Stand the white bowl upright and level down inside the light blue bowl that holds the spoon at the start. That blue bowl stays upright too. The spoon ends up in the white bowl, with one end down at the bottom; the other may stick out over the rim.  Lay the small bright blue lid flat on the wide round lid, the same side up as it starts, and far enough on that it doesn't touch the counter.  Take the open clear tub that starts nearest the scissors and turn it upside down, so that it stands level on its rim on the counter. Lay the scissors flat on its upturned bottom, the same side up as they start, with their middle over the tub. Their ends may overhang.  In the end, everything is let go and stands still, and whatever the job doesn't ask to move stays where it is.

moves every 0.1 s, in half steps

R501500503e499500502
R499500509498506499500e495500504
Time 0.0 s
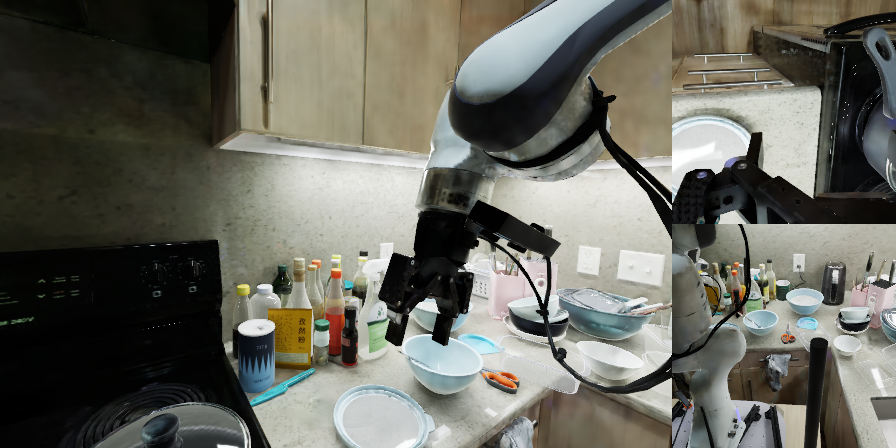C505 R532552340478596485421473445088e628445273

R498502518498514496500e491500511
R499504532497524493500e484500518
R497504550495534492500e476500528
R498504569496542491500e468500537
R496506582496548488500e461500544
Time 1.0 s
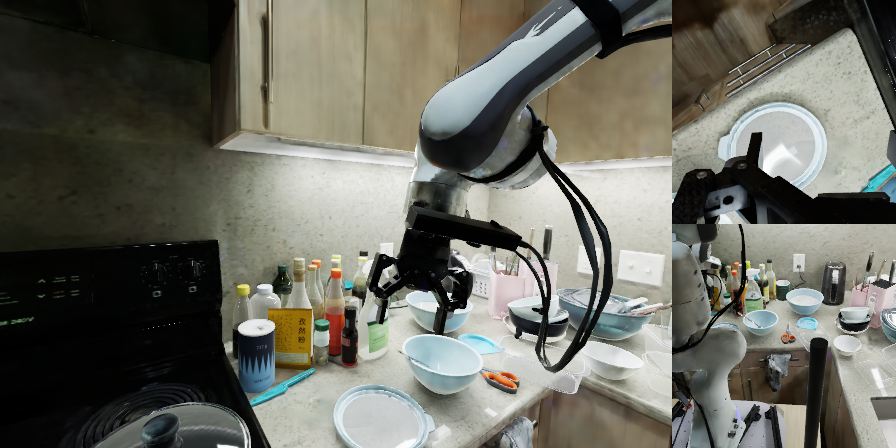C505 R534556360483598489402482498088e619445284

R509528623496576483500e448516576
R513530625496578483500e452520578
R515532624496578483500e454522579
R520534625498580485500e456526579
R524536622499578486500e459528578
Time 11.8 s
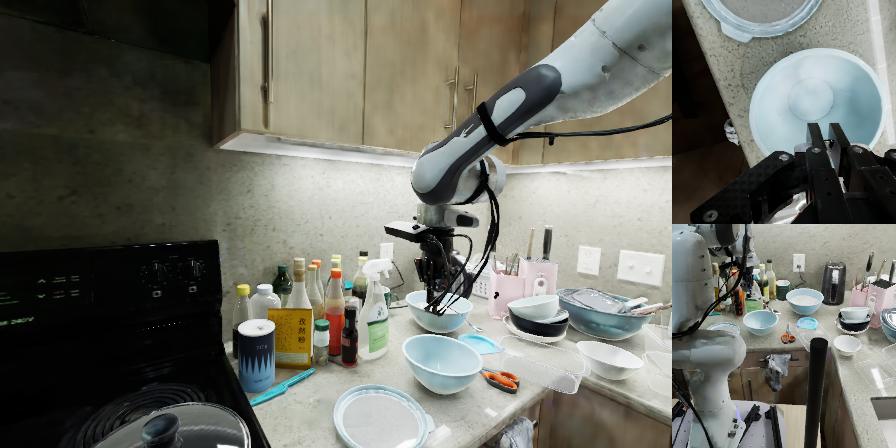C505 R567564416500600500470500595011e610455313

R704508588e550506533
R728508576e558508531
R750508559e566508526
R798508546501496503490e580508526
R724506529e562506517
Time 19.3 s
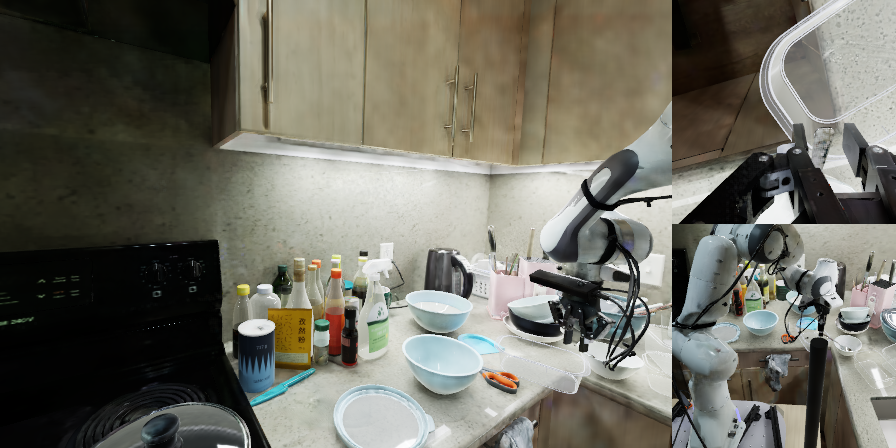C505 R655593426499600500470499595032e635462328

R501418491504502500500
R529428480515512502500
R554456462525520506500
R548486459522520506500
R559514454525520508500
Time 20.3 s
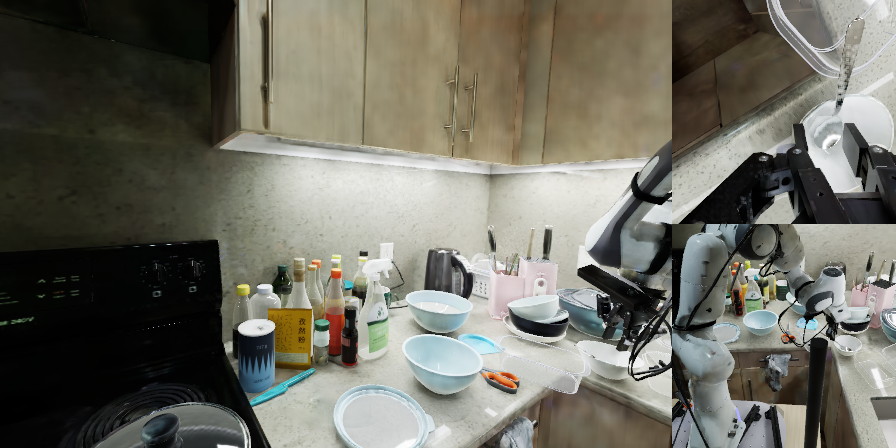C505 R673588420499596527491473596032e639456318

R531508477518510504500
R527506479515508502500
R523504486515506502500
R520504486515506502500
R520506486512506503500
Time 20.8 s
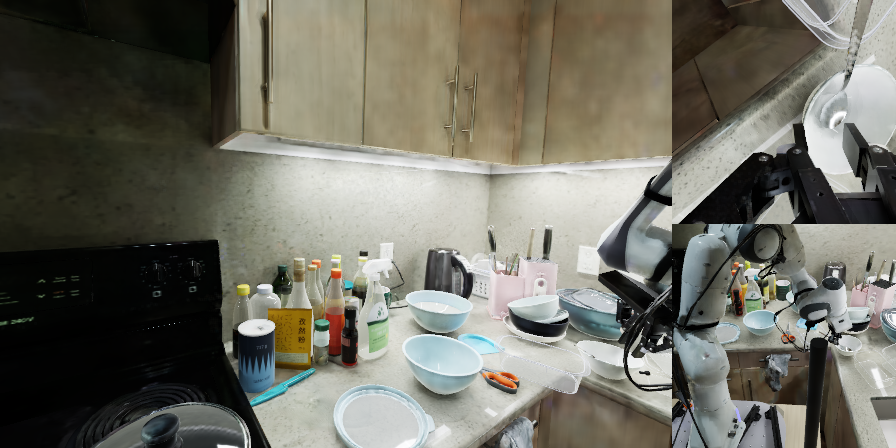C505 R679589417500593538499462593032e642456316

R519508488511504502500
R517510492511504502500
R518512494509504501500
R518514494509504501500
R514514497506502501500
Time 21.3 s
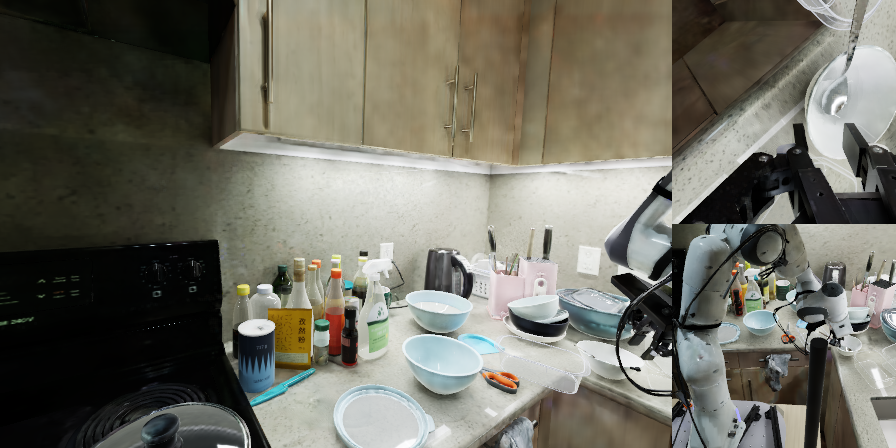C505 R683590415500590543503457590032e645456315

R508514498
R504512500
R502510504
R500510504
R500510504
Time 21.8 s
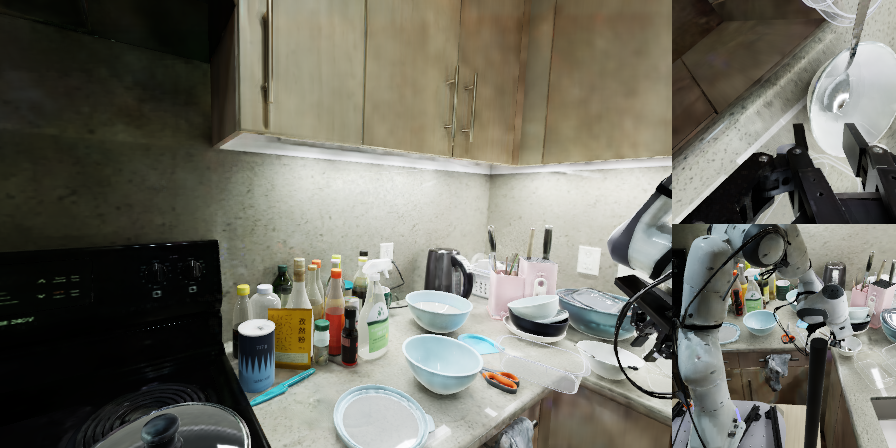C505 R683590414500590544503456590032e647456315

R502508504
R504506505
R504502505
R503500507
R501498506
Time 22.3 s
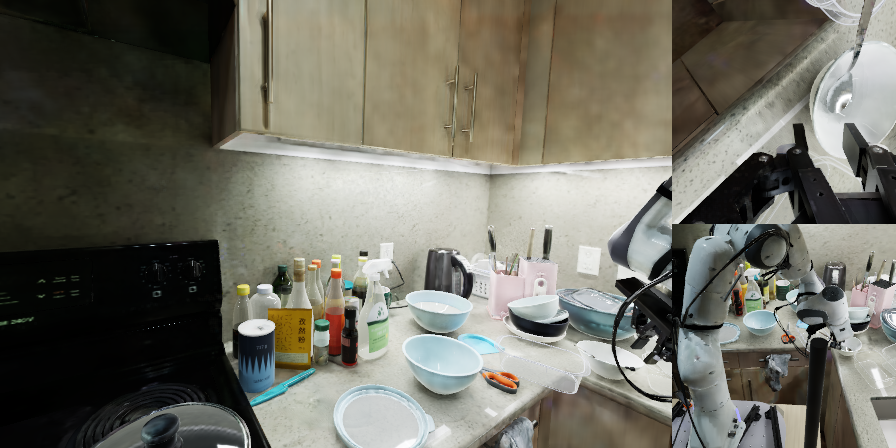C505 R684591414500590545503455589032e648457315

R500498504
hold
hold
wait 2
R496524510500508500500
R494542517500514500500
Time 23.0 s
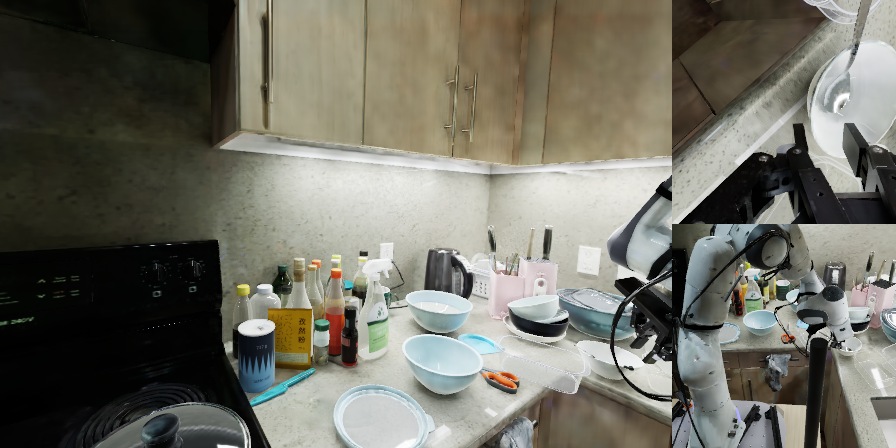C505 R684592415501589545504455589032e648458316

R490556524500518500500
R488546523500516500500
R493540524501512503500
R498532522502508501500
R504526521502506501500
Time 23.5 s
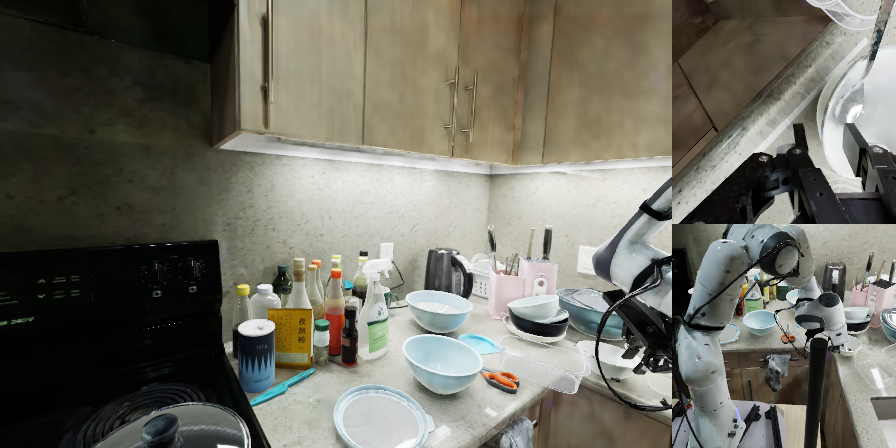C505 R682600418503589545509455589032e652463322

R505524519
R503522518
R502520515
R501518514
R501518514
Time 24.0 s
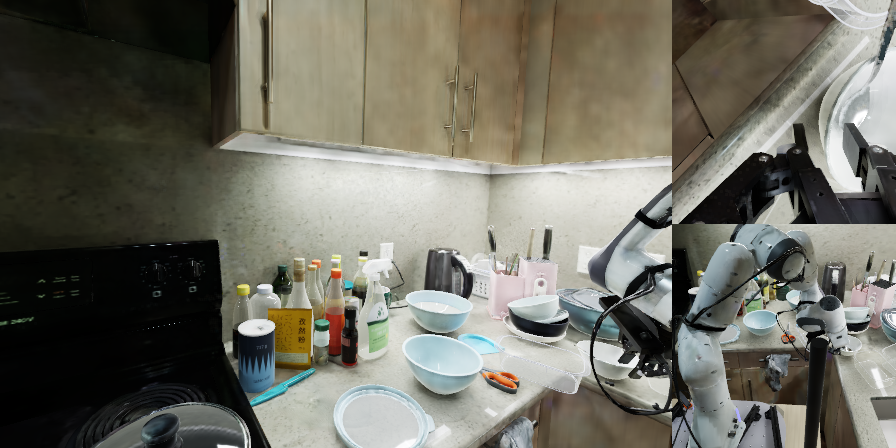C505 R683604420503589545510455589032e654466325

R500514512
R501508510
R500504507
R501500506
hold
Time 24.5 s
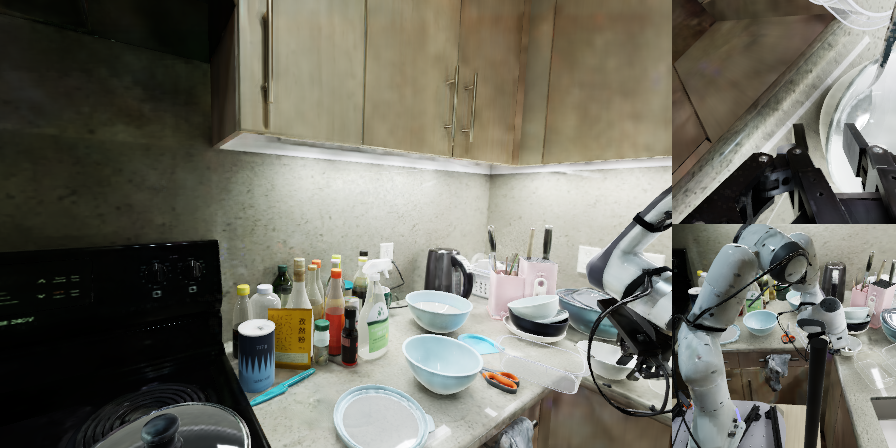C505 R683606421503589545511455589032e655468327

hold
hold
hold
hold
hold
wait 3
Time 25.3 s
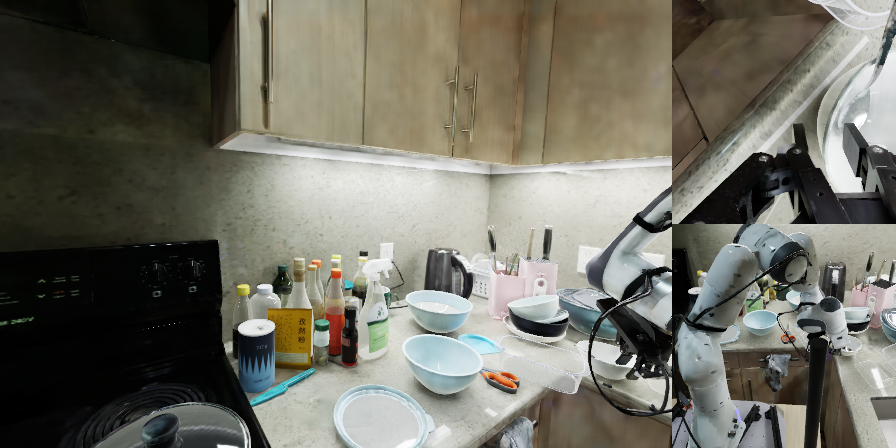C505 R683606422504589545510455589032e655468327

R498500499500502500468
R498500499500502500468
R498500499500502500472
R499500497500502500482
R499500497500500500492
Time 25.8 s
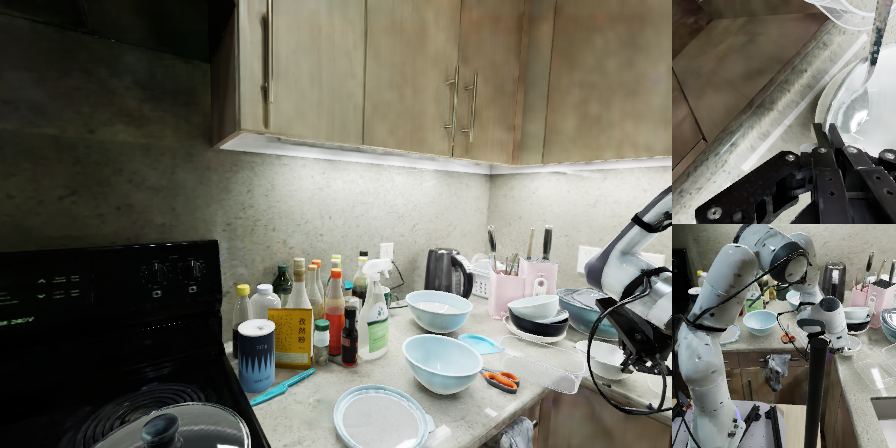C505 R683605422504589546511454588004e655468327

R499502494
R499502494
R499502494
R499502494
R499502494
R499502494
R499502494
R493468507
R487434520
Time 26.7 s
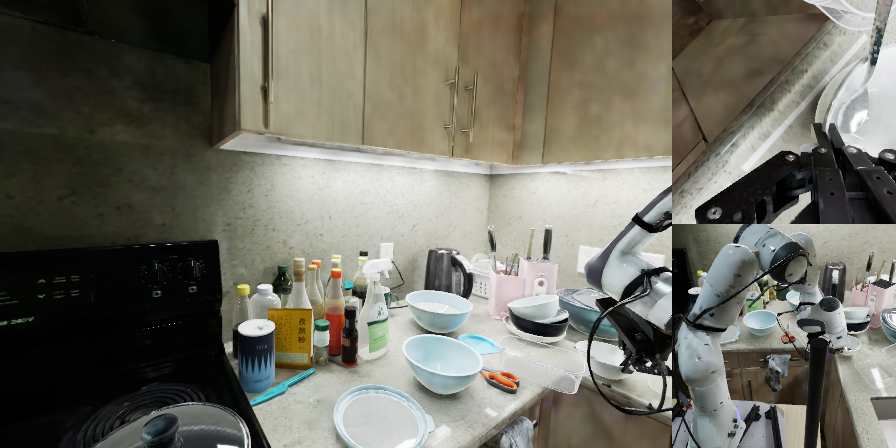C505 R683605422504589545511455588004e654467326

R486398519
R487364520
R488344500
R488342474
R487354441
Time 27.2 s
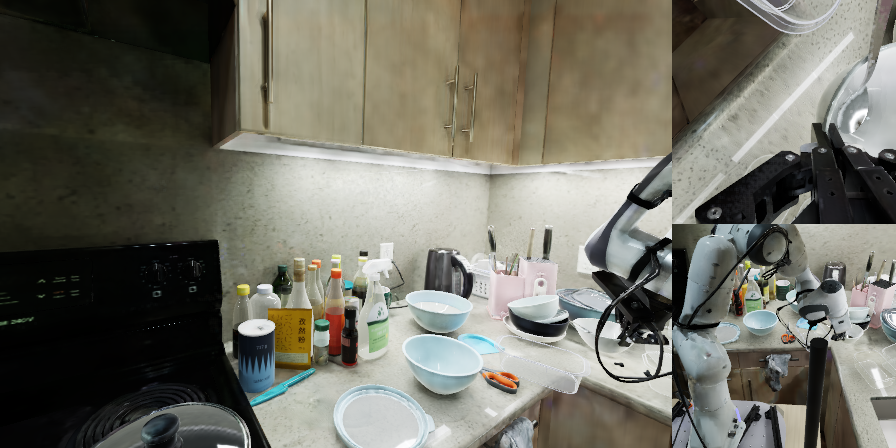C505 R682587424505589545510454588004e642458320

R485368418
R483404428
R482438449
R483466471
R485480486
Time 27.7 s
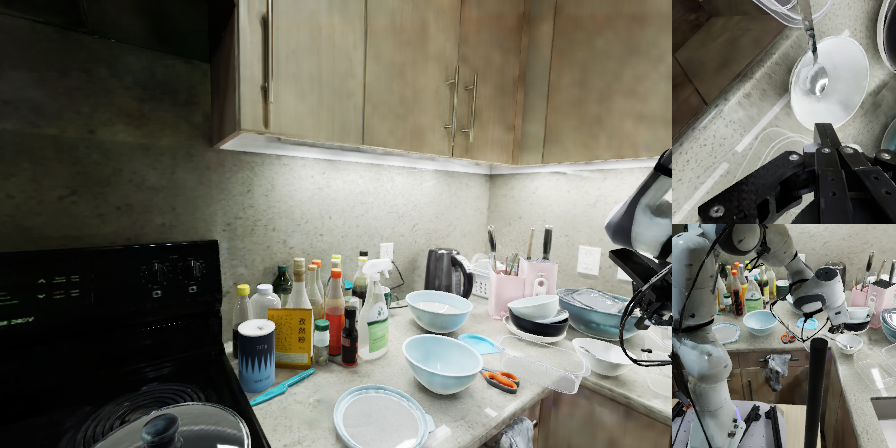C505 R681575415506589546510454588000e636450307

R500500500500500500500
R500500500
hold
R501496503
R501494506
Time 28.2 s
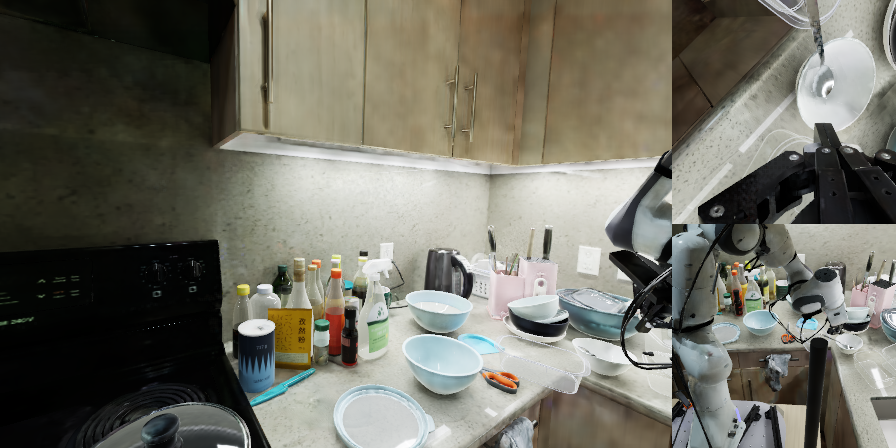C505 R681576414505589545510455589000e636450307

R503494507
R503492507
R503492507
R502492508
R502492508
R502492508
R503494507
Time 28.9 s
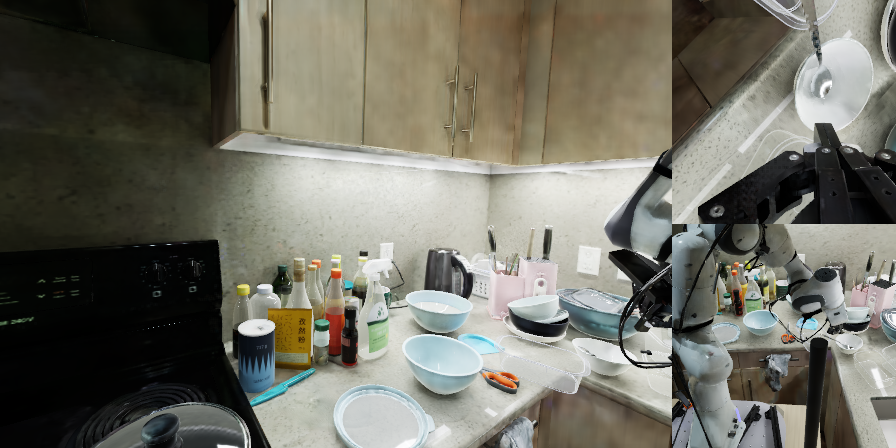C505 R681576414505589545510454588000e635450307

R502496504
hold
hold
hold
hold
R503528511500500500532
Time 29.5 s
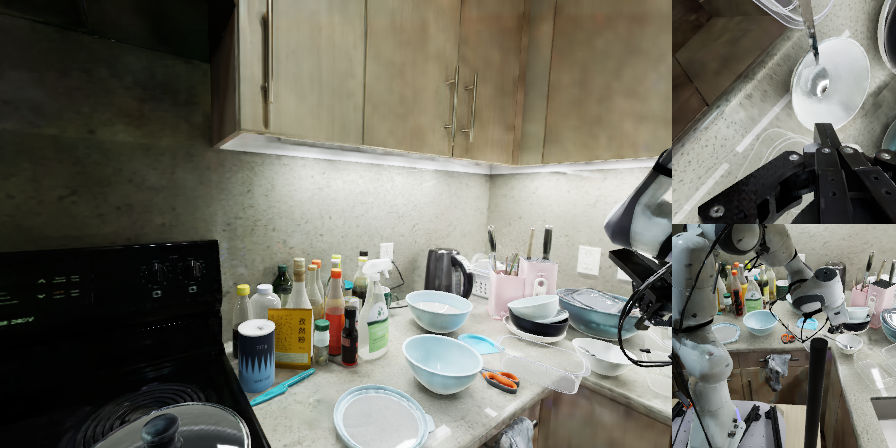C505 R681575415506589546510454588002e636451308

R505556522499500502532
R507578530499500502528
R508598540499500502519
R512604545499500502509
R514600546
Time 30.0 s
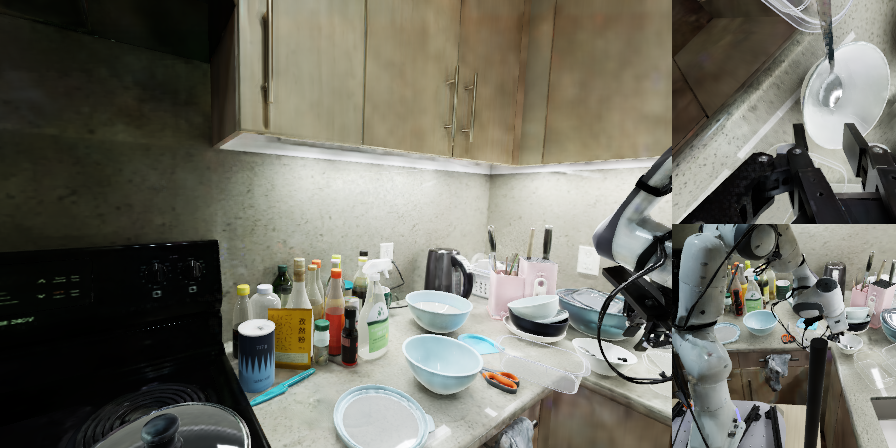C505 R681585417505589546510454588032e639455315

R514576539
R512562538
R509550536
R507544535
R506540529
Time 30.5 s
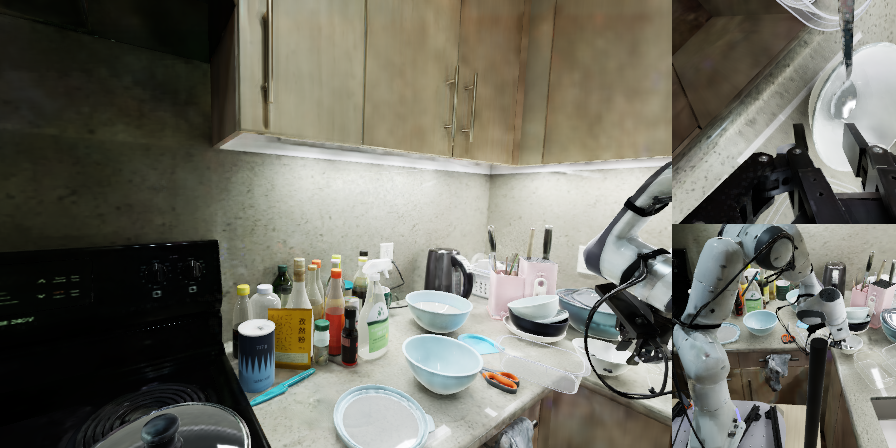C505 R682597422505589545510455589032e646463325

R505536526
R505532522
R504528521
R505526519
R503526518
